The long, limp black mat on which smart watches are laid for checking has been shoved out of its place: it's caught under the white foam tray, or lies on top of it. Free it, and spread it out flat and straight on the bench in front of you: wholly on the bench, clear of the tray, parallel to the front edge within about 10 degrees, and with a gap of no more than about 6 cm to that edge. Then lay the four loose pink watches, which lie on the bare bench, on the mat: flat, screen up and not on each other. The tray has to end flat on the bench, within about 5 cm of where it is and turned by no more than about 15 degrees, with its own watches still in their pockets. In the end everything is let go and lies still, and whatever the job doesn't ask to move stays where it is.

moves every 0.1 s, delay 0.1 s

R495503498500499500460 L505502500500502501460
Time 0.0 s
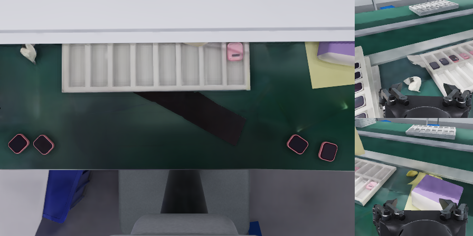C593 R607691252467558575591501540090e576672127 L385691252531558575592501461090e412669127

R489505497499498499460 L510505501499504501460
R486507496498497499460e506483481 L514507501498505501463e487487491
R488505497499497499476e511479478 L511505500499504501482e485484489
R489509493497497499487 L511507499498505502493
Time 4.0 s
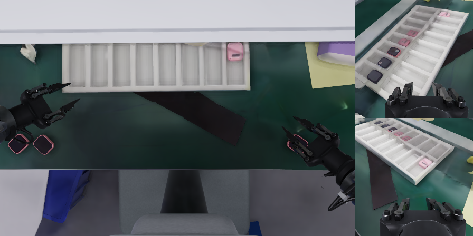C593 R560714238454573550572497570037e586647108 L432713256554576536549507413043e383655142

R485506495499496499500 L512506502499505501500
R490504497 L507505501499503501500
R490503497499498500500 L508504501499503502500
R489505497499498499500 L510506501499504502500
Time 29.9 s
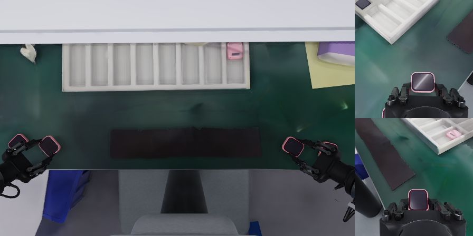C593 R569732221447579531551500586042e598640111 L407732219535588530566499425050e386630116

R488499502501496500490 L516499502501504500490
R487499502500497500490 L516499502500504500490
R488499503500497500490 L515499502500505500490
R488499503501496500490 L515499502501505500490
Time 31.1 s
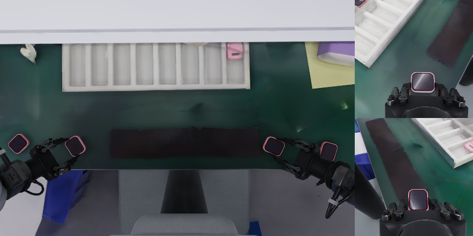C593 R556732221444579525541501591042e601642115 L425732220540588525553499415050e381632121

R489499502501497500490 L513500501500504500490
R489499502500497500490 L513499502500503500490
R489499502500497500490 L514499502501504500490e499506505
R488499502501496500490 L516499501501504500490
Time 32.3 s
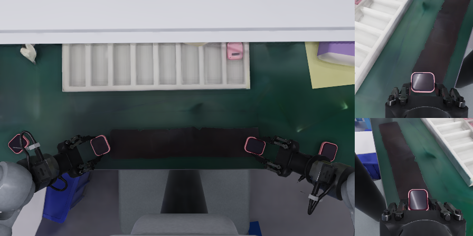C593 R543732221441579517529501596042e605645121 L442732220544588518539499408050e377637131

R487499502501496500490 L516499500501504500490
R487499502501496500490 L516499500501505500490e502511506
R488499502500496500490 L515499501500504500490e502512507
R488498502500497500490 L516499502500504500490
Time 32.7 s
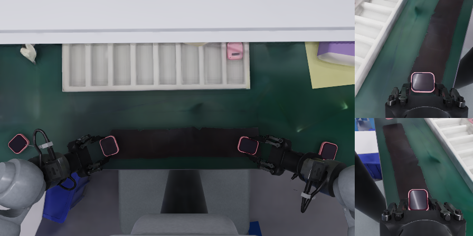C593 R538732221440579515524501597042e606647124 L448732220544588516534500406050e376640134

R490498502501497500490e499507505 L513499501500504500490
R489499501501497500490 L513499501500504500490
R488499502501497501490 L514500501501504500490
R487499502500497501490 L516499501501504500490e506514505
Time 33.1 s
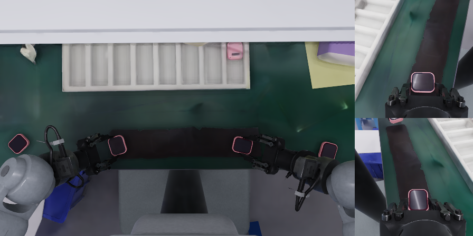C593 R535732221440579513521500598042e606649126 L453732220545588513529500404050e376643138

R488499502500496500490 L516499500500504500490e507516505
R489499502501496500490 L517498501500504499490
R488499502501497500490 L515499502500504500490
R488499501500497500490 L515500501500504500490
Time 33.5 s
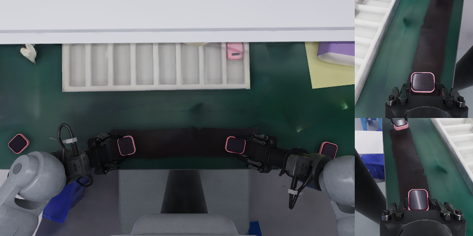C593 R530732221439579510517500599042e607652129 L460731220545589510523499403050e379649140

R489498502500497500490 L514499501501503500490e509514503
R490499502501497500490 L514499501500503500490e511516501
R489499502501496500490 L516499501500504499490
R488499501500496500490 L515499502501504499490
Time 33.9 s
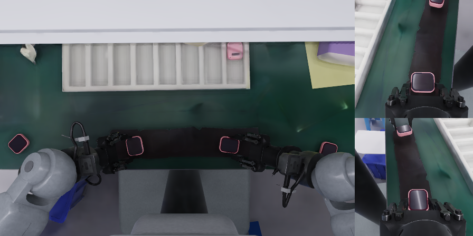C593 R526731221439579508513500599042e607654132 L466731221546588509519500402050e381654143

R489499502501497500490 L515500500500504500490
R488499502501497500490 L515500500500504500490e514518504
R488499502500496500490e494512507 L515500501500504500490e518520501
R488498502500496500490e493513507 L516500501500503500490
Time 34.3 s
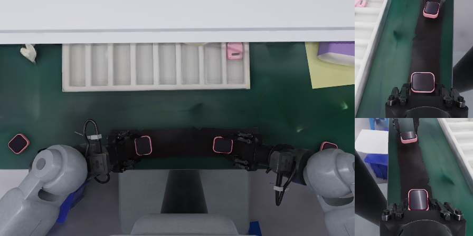C593 R522731221439579505509501600042e607657135 L471731220546588506513500401050e384659146

R489498504 L513500502501503500490
R489500502501497501490 L513501501500504499490
R488501501501496501490 L513502501500505500490e516516504
R489503501500496500490 L514503502500505500490e518518504
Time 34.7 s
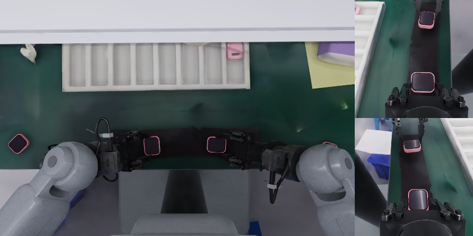C593 R517731221438579502504500600042e605661138 L476732221546589503507500400050e388665149

R489503502500497500490 L517503500500504499490
R488503502500497500490e489514507 L514504501500504500490
R491503501500497500490e488512504 L511502500500504500490
R492506503 L508506502
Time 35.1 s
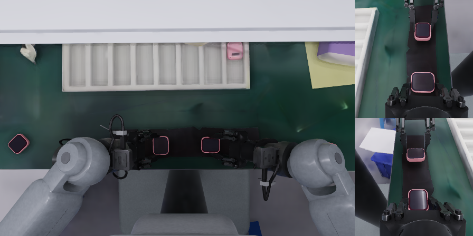C593 R514733221439579499500500600042e604664140 L482732221547588501502500400050e393669150

R494511502 L506511501e513509497
R494514501 L507514500e515509494
R496508501e488508497 L504510499
R498509501e486508495 L501510499
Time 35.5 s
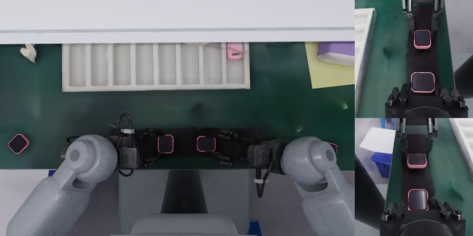C593 R512737221439579499498500600042e600667141 L485736221547588501501500400050e397672150

R498511502 L500512500
R500512501 L500513499
R500507500500500500518 L499508499500500500518e507503495
R500503501500500500518e494503498 L500503499500500500518e506502495
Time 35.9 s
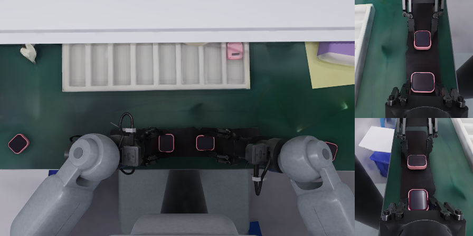C593 R511740221438579499499500600043e597669140 L485740221547588501501500400051e398673150

R500501501500500500515e494503498 L499501499499500500515
hold
L498502500
L499502500
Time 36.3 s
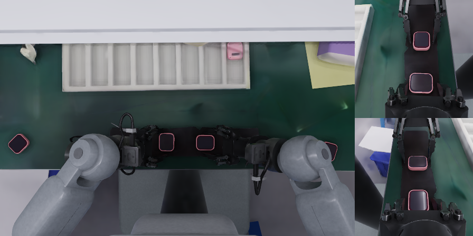C593 R511740222438579499499500600058e596669139 L485740221548588500501500400064e399673149

L499502500
R502495501 L497496500
R504489501 L496490500
R504485500 L495486501
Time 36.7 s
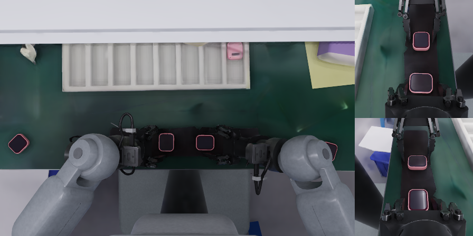C593 R512739222438579499499500600058e596669139 L484739221547588500501499400066e399673149

R504487499 L498486502
R504487499 L498485502
R504486499 L497484502
R504485499 L497483502e499499500
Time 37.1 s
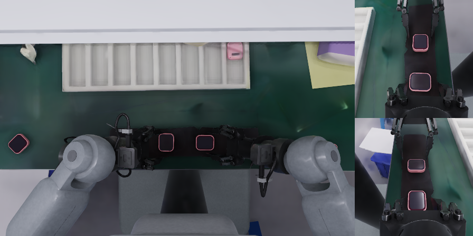C593 R513733222438579499499500600058e598668139 L483734221547588499501499400067e397672149

R503487499 L498485502e499499500
R502493499e510494502 L500491502
R501498498e509494502 L500497501
R501500497
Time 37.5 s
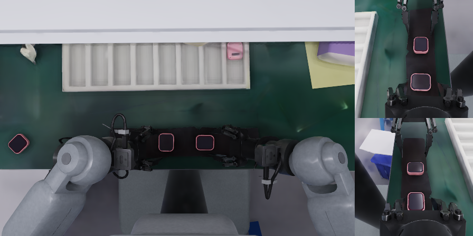C593 R514730223438579500499500600058e600666139 L483730221547588500501499400067e397672150

R499500497
R498499498
R498499498
hold
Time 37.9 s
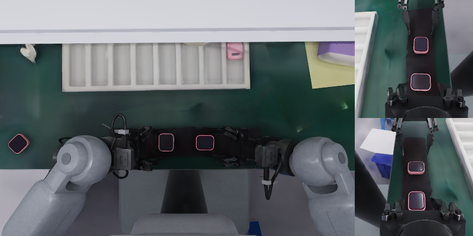C593 R514730222438579499499500600058e601666140 L483730221547588500501499400067e397672150

hold
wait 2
R505500499500500500514 L494500500500499500500
R510501499500501500514 L488500500500497500500
R515501500500501499510 L484501499500497501500
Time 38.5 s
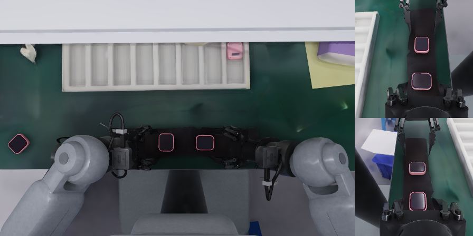C593 R515730221438579499499500600066e602665139 L481730221548588501502500400067e396671149

R512501500e512489498 L489501498500498501500
R512501500500501500500e514487499 L489501499500497500500
R514502499 L487500498500497500500
R517503498500502499500 L484501499500497500500
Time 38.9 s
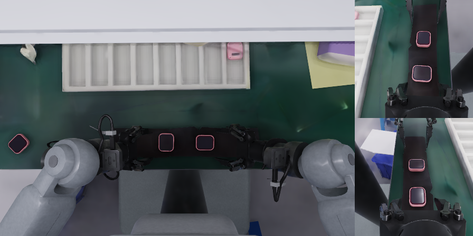C593 R519730221438578500500500600072e605661138 L476730221547588502506500400067e394668145

R516502499 L485501499500497500500
R515502499e511487497 L484502499500497500500
R515502500500501499500e513486499 L485501498500497500500
R517503499 L485501498500496501500
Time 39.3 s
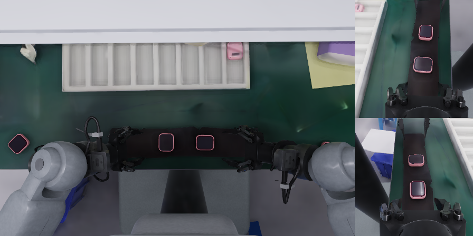C593 R525730221438579501502500600072e608657136 L469730221547588505510500401067e392664140

R512502499500501499500 L490501499
R512502499 L490501499500498500500
R513501499500502500500e508488497 L487501499500498500500
R515502500e510486497 L484502498500497500500
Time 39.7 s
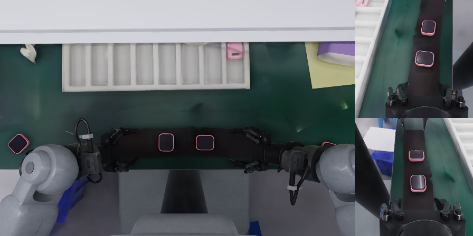C593 R528730220438579502503500600072e610654135 L465730221547588507513500401067e392662137

R516503498 L484502499500496500500
R516502499500501499500 L483502498499496500500
R516501500 L484502499499497500500
R515502499500502500500 L484502499500497501500
